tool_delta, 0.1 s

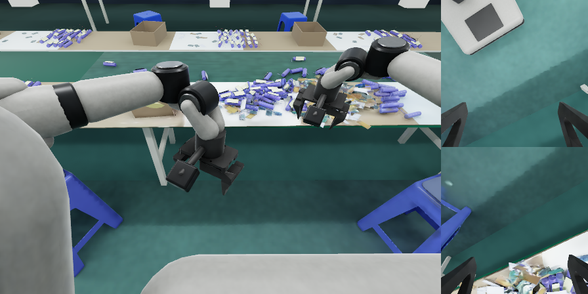R 281 405 505, 6 99 10, -85 0 53, 89. L -28 402 284, -9 99 -15, -87 0 49, 89. Base. Camera 526, 0 72 70, 100 0 0

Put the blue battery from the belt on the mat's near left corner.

R500500500 L500500500500500500500 B510501500
